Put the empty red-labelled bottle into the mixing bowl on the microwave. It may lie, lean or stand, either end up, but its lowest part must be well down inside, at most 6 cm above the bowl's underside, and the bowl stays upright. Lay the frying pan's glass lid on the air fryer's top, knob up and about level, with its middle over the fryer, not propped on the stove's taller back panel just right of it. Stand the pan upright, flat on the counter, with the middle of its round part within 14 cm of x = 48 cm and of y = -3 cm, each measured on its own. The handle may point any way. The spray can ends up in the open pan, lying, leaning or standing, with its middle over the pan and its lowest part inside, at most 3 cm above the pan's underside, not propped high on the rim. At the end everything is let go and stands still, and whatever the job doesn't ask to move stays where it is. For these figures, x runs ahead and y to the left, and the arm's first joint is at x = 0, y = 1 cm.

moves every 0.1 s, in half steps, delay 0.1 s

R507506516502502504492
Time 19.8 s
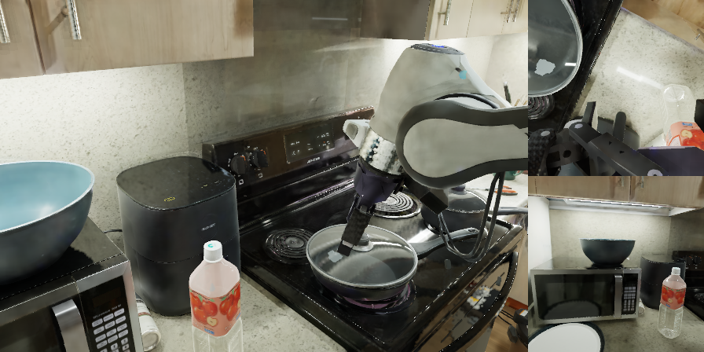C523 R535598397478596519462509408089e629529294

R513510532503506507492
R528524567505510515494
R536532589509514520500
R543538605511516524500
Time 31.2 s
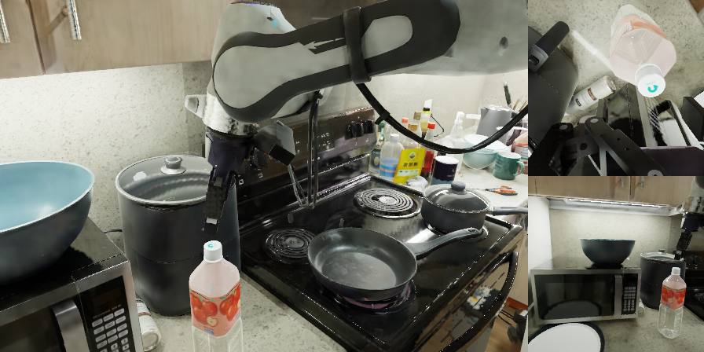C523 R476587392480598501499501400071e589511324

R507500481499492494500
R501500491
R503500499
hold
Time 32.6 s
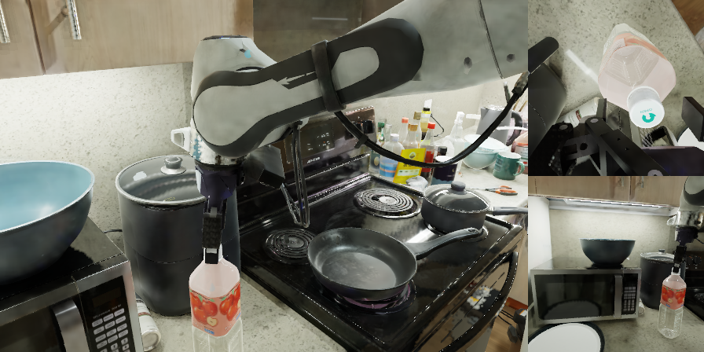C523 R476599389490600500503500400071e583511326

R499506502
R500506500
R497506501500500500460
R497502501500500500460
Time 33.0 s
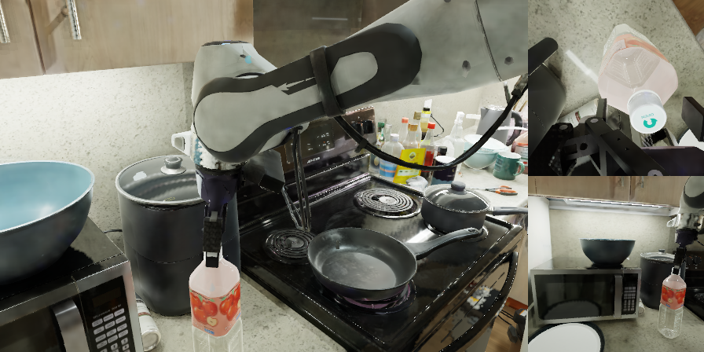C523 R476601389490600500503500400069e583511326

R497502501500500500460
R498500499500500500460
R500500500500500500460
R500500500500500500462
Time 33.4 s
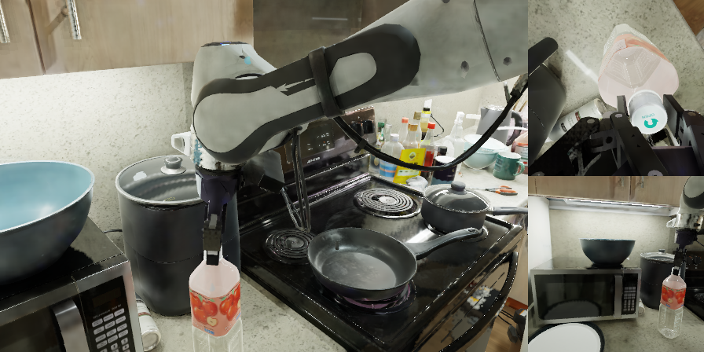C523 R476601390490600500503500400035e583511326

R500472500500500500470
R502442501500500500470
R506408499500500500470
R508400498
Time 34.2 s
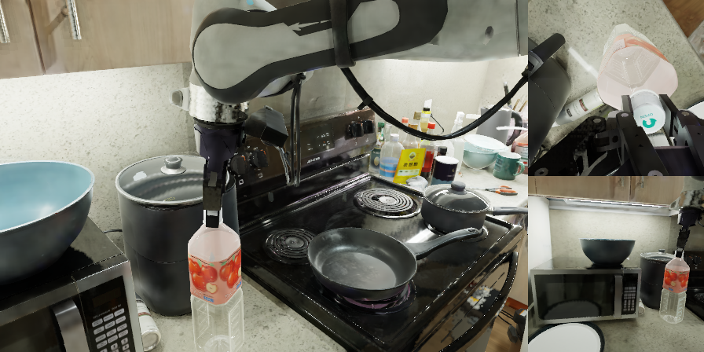C523 R476584389490599500504500400030e585511325

R502496501
hold
hold
hold
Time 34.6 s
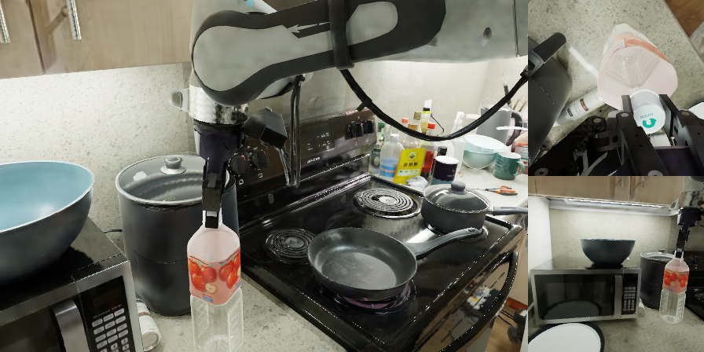C523 R476584390490599500503500400030e585511325

hold
R501478498501500503490
R501458498498500506490
R503420499499500513490
R503402499497498517490
R503390499497498519490
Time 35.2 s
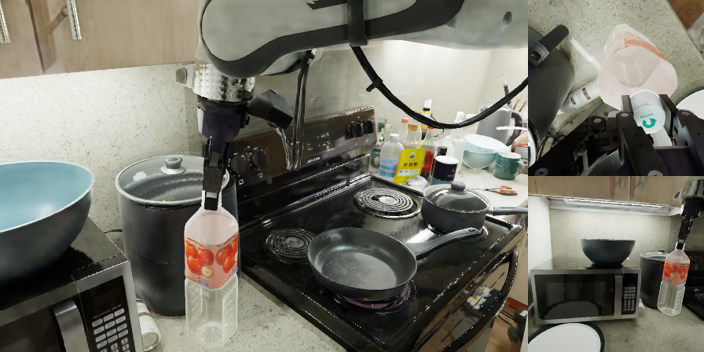C523 R477572390483599500503501400030e588511324

R502390497497500519490
R498392499497500519490
R501392498497498519490
R500388500497498519490
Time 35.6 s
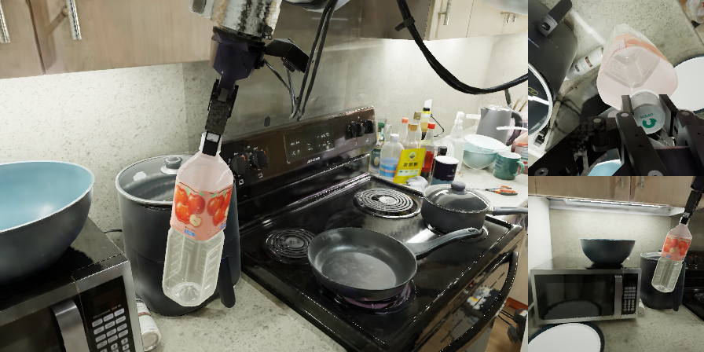C523 R477549390469595499503500400030e594511322

R501388498499498521490
R501388498498498522490
R501390498497498527490
R503392499497498531490
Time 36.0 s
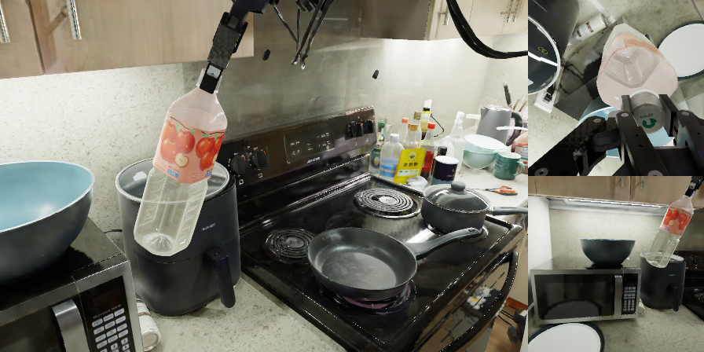C523 R477525390454589499504501400030e596511322

R501394498498498534490
R498422499498500529490
R497450501498500525490
R488470500498498525490
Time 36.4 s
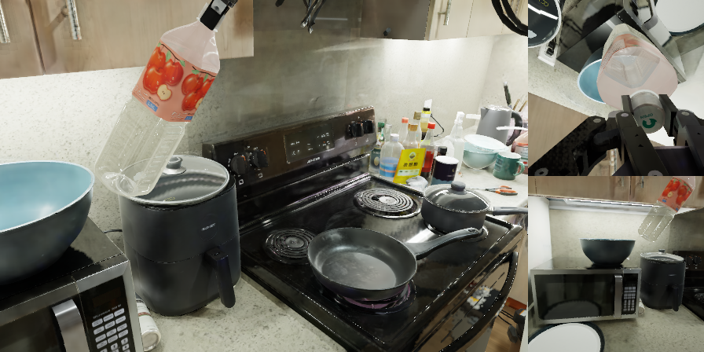C523 R478506389437577498504500400030e600512321

R486474500497498527490
R469496500498500525490
R452518498500500523490
R429550496499500521490
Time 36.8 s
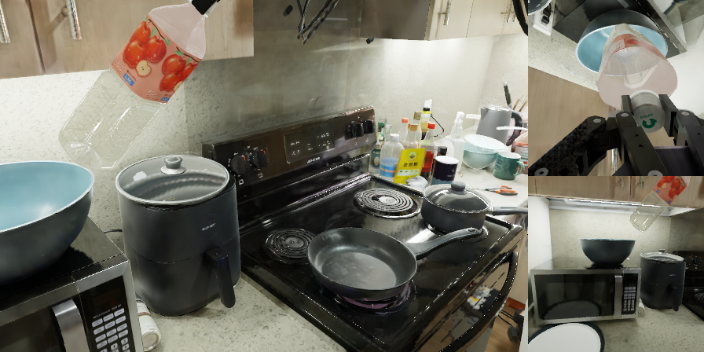C523 R474502389424565497504500400030e604513320

R423568499499500516490
R420578499500500512490
R418578498499500509490
R418578498499500509490
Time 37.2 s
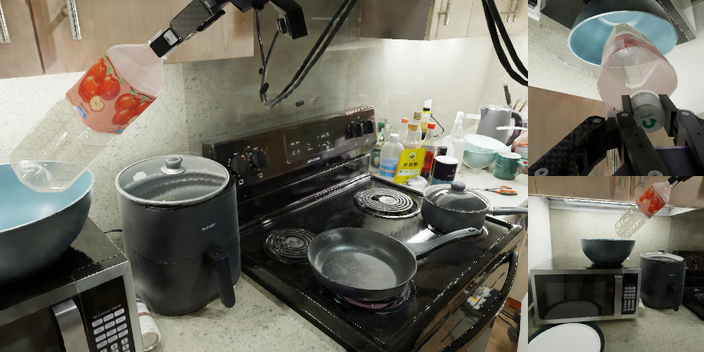C523 R459517389419558497504500400030e603513321

R420578499499500509490
R423578499499500509490
R425576500499500509490
R440566502500500507490
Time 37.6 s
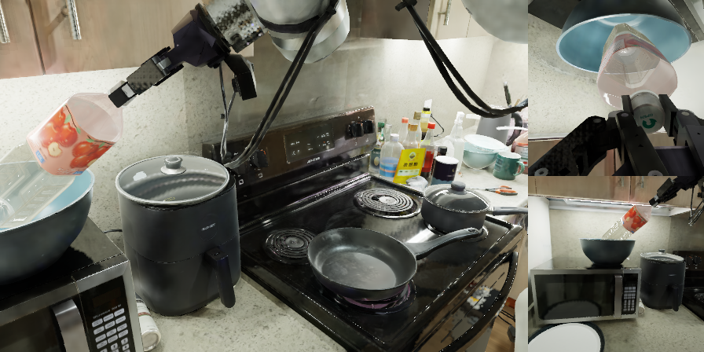C523 R443533388416554496504500400030e595511324

R451558502500500507490
R468542501500500507490
R476538501
R483530501
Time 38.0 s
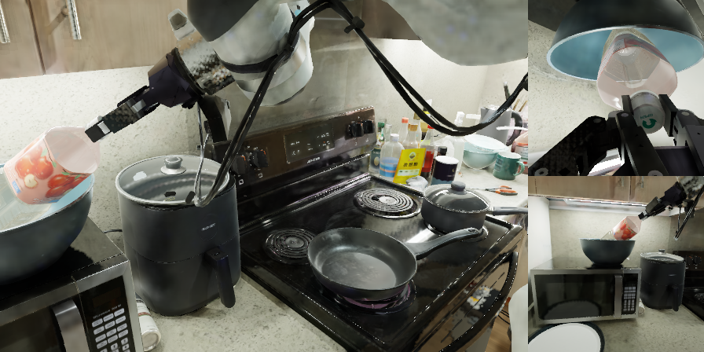C523 R434545388414551496504500400030e588511327

R486524500501500503490
R489516503
R491516504
R492510502
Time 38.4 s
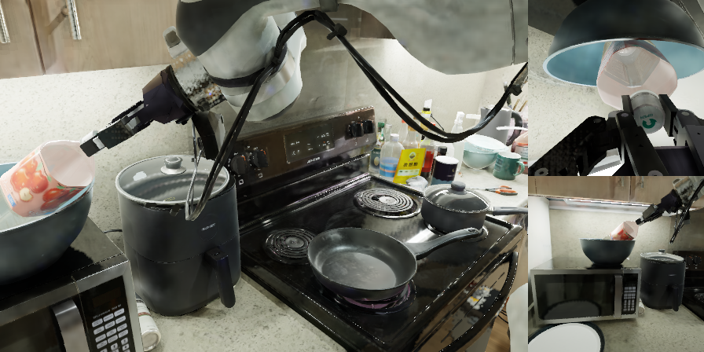C523 R431550387414550496505500400030e585511328

R492508502500502504490
R496504502501502503540
R498504503499500502540
R499498502500500500540
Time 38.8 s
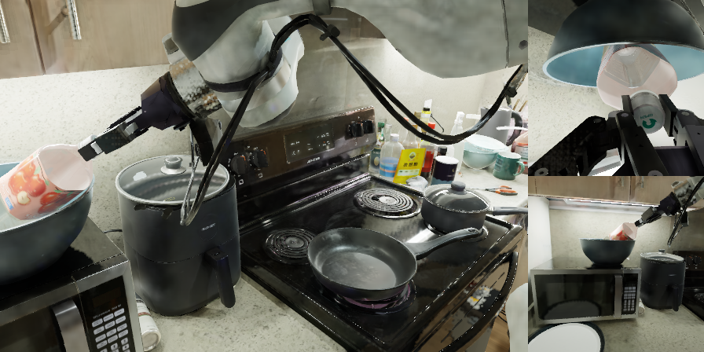C523 R430551387413549497504500400035e584511328

R499500502500500500533
R499502502500500500524
R499502502500500500515
R499502502500500500506
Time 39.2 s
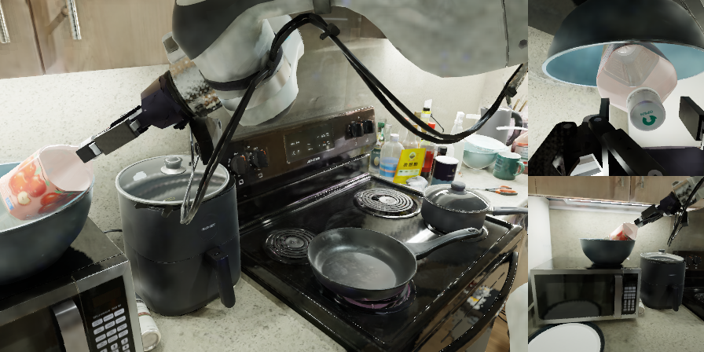C523 R430551388413549496504500400070e584511328

hold
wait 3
R521492501
R541484502
R570486501499504497489
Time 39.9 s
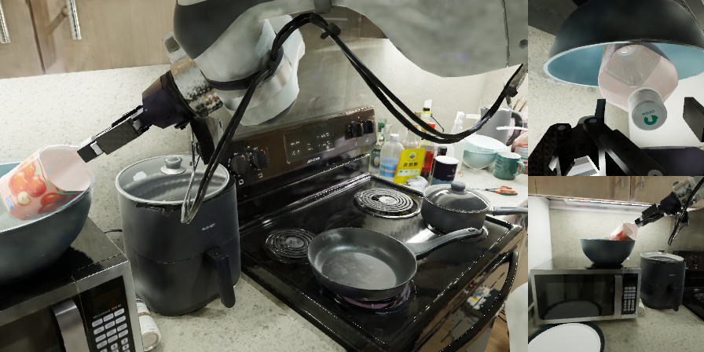C523 R432550388413549497504500400073e586511328

R582494497497508493489
R567524495497518486492
R548542495495524482500
R530562498495530478500
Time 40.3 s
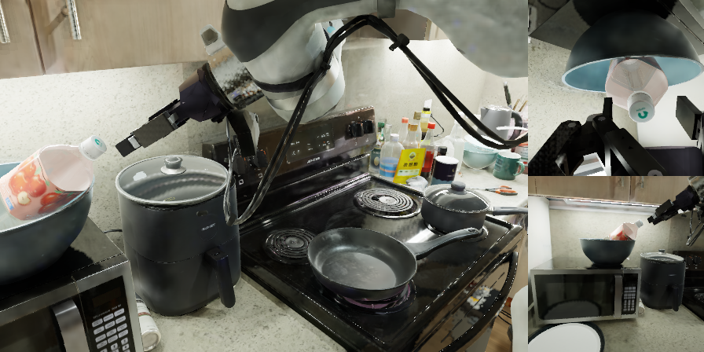C523 R446551388415553502495497400062e597512324

R529564499495530478500
R530564498495532478500
R529564495495532478500
R527566498495532478500
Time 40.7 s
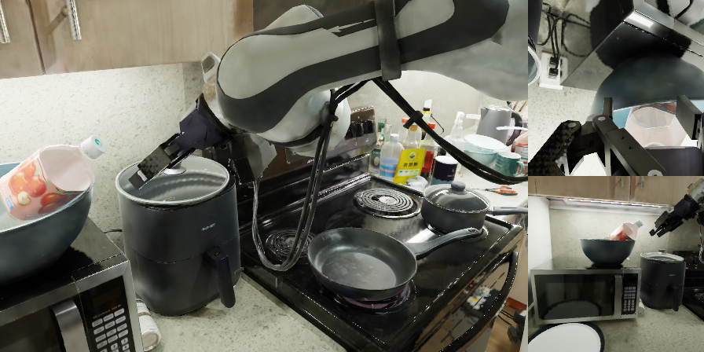C523 R451564388426566517474495404062e596512317

R527568503495532478500
R526578507492532479500
R522586509491532480500
R514600518489530484500
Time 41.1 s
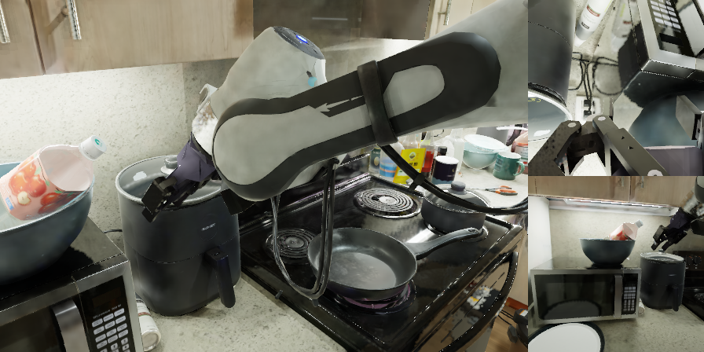C523 R456580388442577527452495413062e591512312

R510606525488528485500
R498608537488520493500
R491604541489514498500
R483602546489508503500
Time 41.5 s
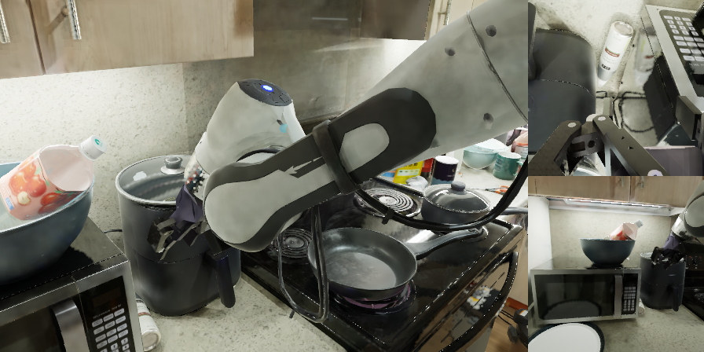C523 R457601393453584528437491423062e580512318

R480600547488506504500
R477594547487504509500
R477596547487502509500
R473596542486502510500
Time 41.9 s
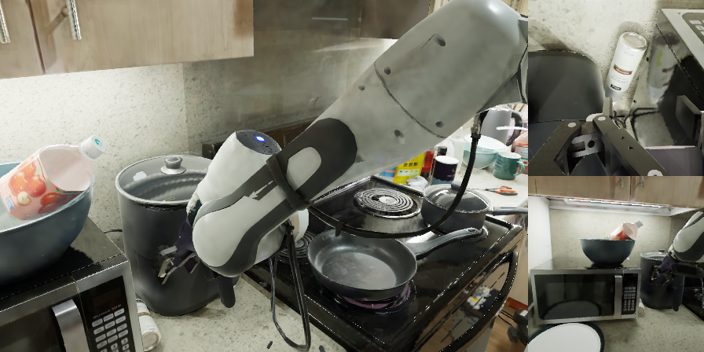C523 R454623403451584523434482427062e568515334

R470594540484504511500
R468578532483504513500
R466564524481504512500
R469540509484504511500
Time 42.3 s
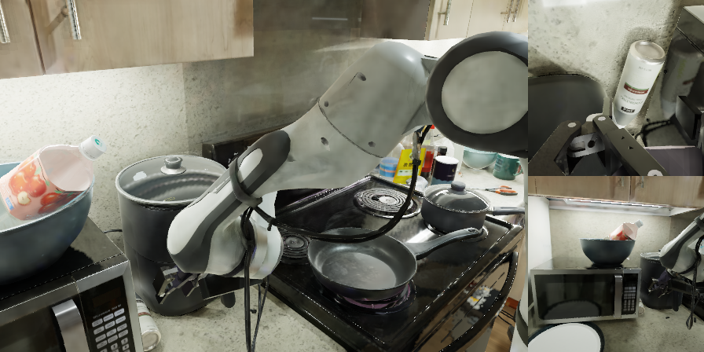C523 R449642411446583514433469432062e557523352

R473530502487504509500
R482518498491502506500
R484514499491502506500
R489510503492502505500
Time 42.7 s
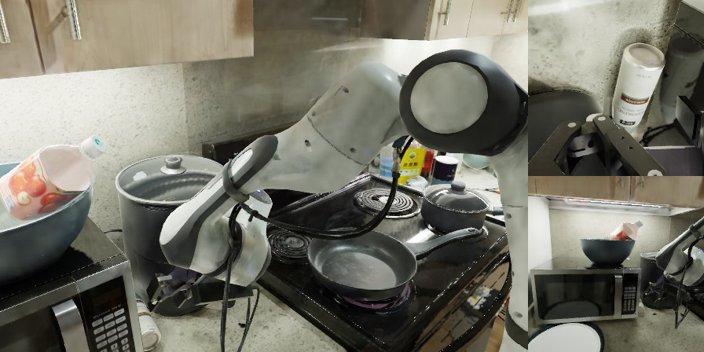C523 R444648411442581509434459437062e555528362

R492510502495502504500
R494504498
R497498498
hold
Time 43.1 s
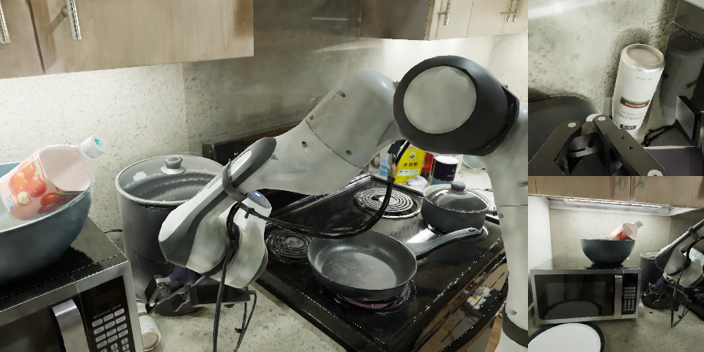C523 R442650412440580507434456439062e555531365

hold
hold
hold
hold
hold
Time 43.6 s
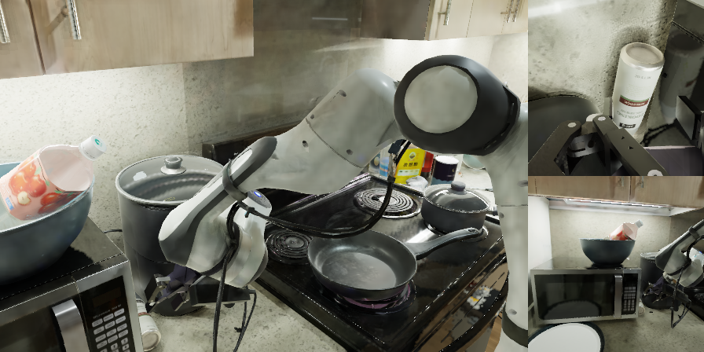C523 R442650412440580507434456439062e555531366

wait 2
R485522498500492500500
R470544495501486498500
R461554502501490498500
R464550505
R472530504
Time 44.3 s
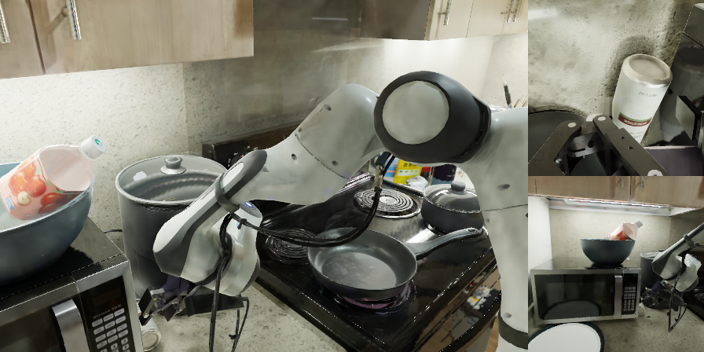C523 R437658411441580503438456435062e551537370

R479526503
R484522507
R485520505
R492516505504500498500
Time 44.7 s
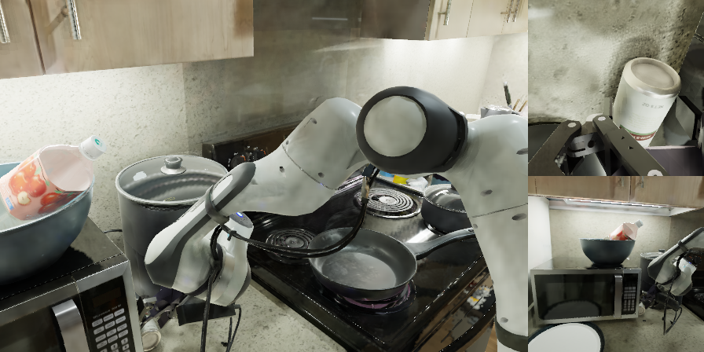C523 R434662411441580503438456435062e547541371

R498512506507500493500
R506512509512500489500
R510510506513500487500
R513512506512502489500
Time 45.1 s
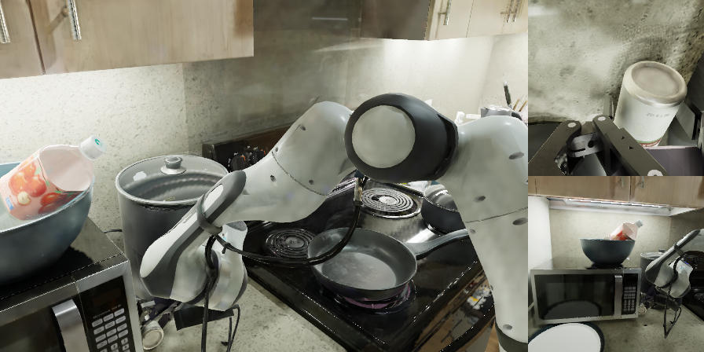C523 R434665412445583507436463432062e543541368

R514512511512502489500
R511508509508500491500
R505504503506500494500
R503502502
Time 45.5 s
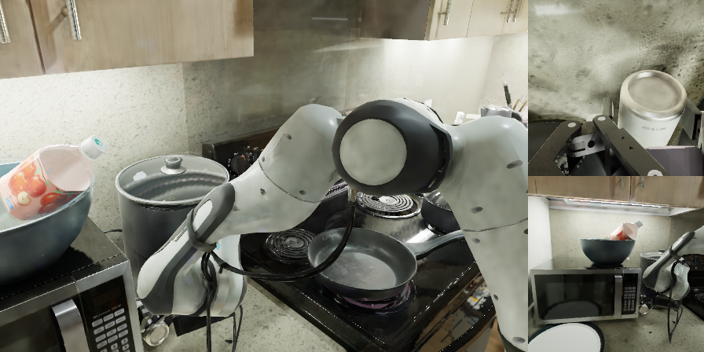C523 R436666413450586513434472430062e538540361

R504502505502500497500
R501502503
R501502503504500498500
hold
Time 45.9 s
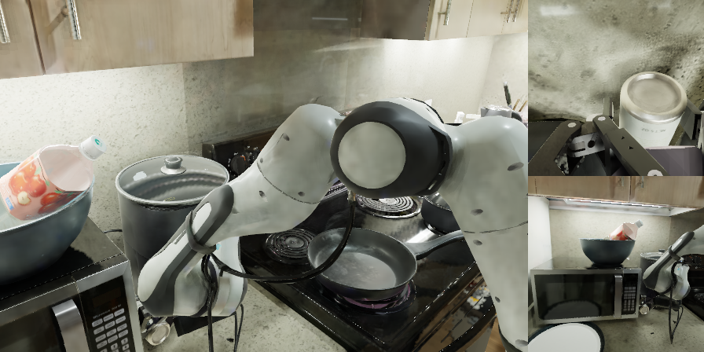C523 R437667413452586513434474430062e538539360

hold
R498502499500502500460
R499502502500502500460
R499502502501500498460
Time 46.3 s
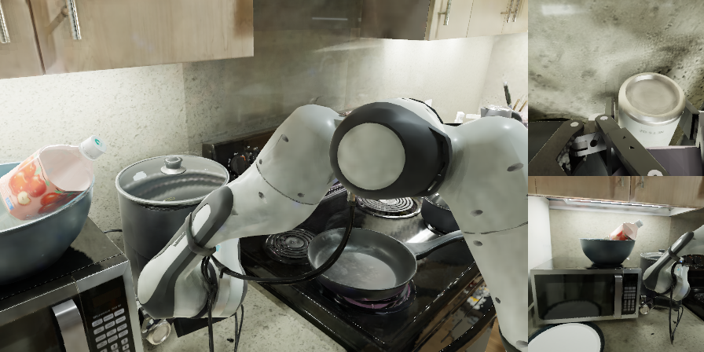C523 R437667414452586514433474430054e537539360

R500502500501500498460
R504480493500500500460
R511456486500500500460
R519426481
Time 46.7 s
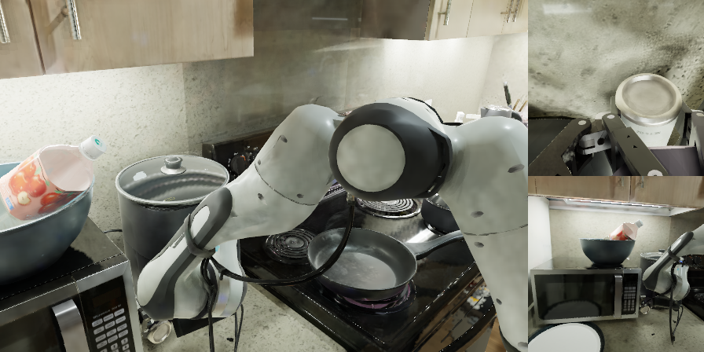C523 R437665413452587515433475430049e538538358

R522416476
R515452484
R506488494
R498508503
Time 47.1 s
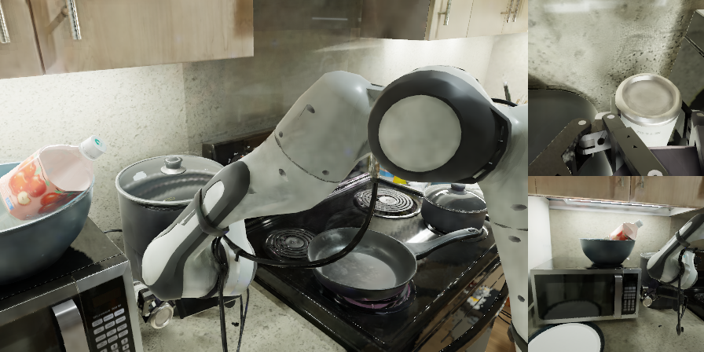C523 R440652410452587515433475430049e544529351

R497502505
R497492501
R498496499
hold
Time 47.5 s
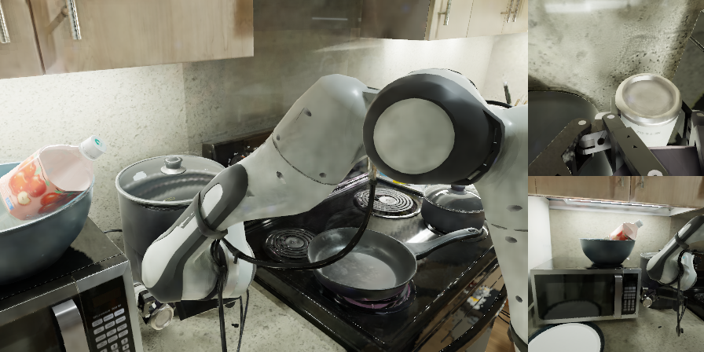C523 R440653410452587515433475430049e543530351

hold
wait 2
R515490488498500499490
R530480474498500496490
R560462450496500491490
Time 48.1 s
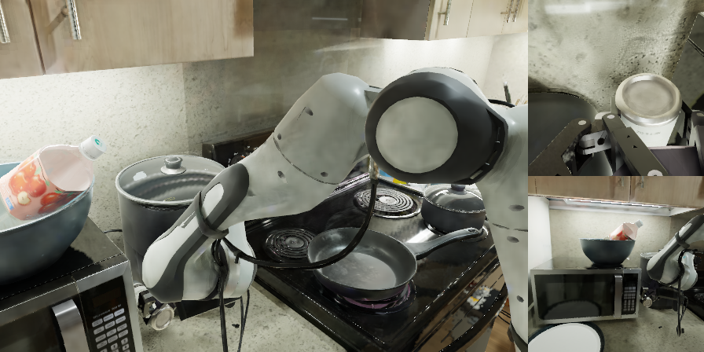C523 R441652409453587514433475430049e545528350

R574452435496500488490
R583448425495500485490
R585450428497500486490
R585452433497502486490
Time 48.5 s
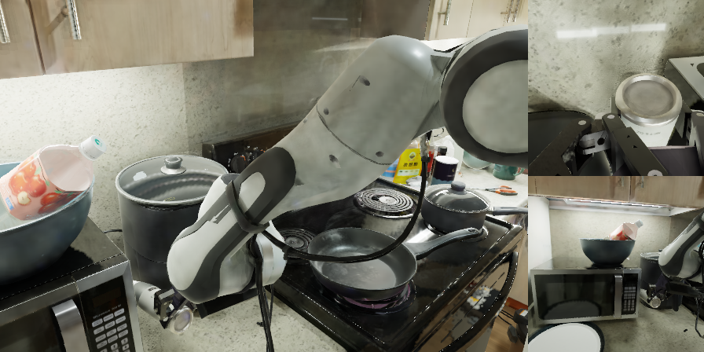C523 R456643396460591512431479430049e558518338

R584452430497502486490
R584450430495500485490
R584448430494500487490
R592452447496502488490
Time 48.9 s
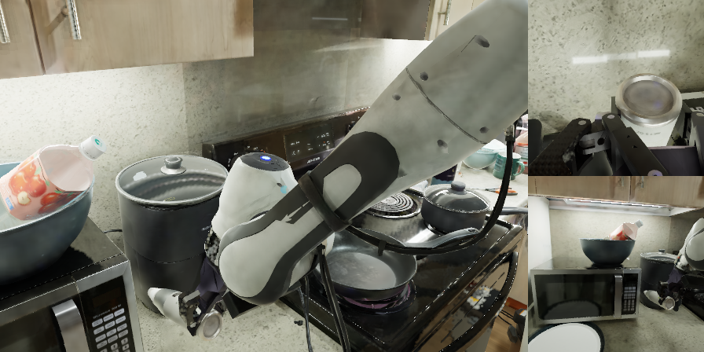C523 R473633381469595509429483432049e579512326

R600456461499504487490
R608468502500504488490
R608476528501506491490
R603490558502506494490
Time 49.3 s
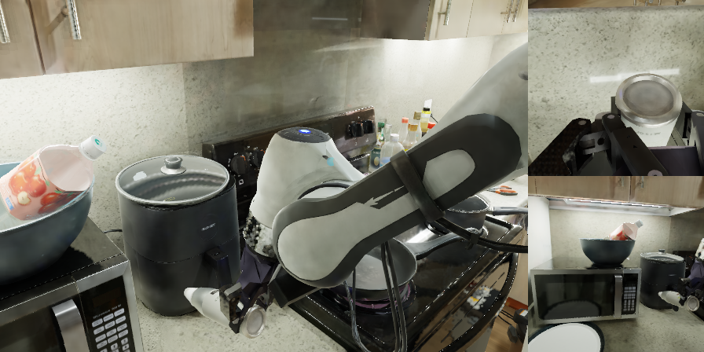C523 R493624376477597508426488434049e599512315

R597498568503506495490
R591500574504506498490
R592500575504506498490
R594498573504506498490
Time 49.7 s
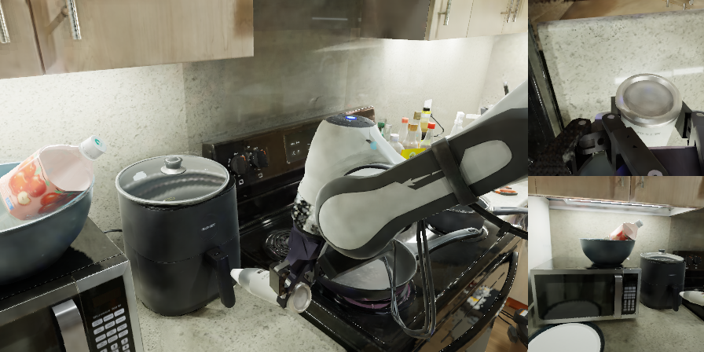C523 R513623391480597511422491438049e607515310

R592498572503506495490
R591498574503506495490
R591498574502506497490
R591498576504506498490
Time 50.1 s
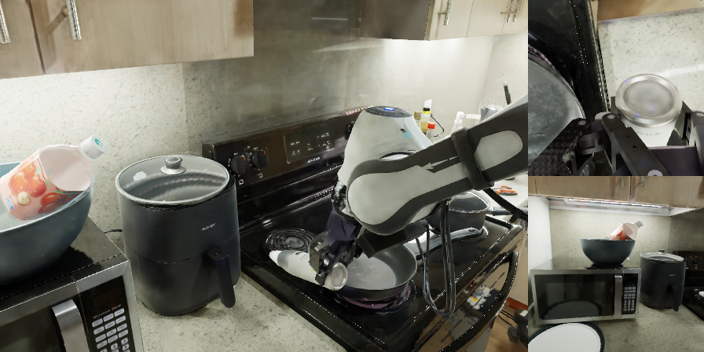C523 R533623406483598514419494442049e609515308

R590500575502506497490
R590500575503506495490
R590500578503506495490
R585506572504506498490
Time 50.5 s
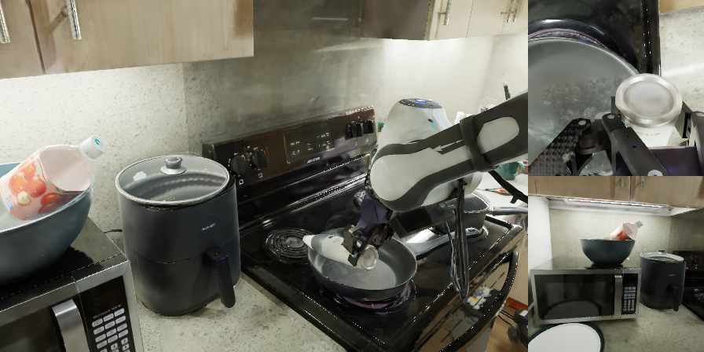C523 R552623421486598517416497446049e607514310

R577512565504504498490
R552540545
R530562531
R509580515
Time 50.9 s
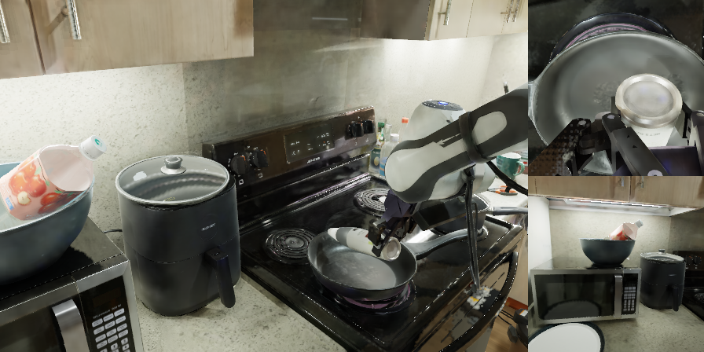C523 R566628432488598519414499449049e603513317

R504578512
R502560508
R501548506
R502536501
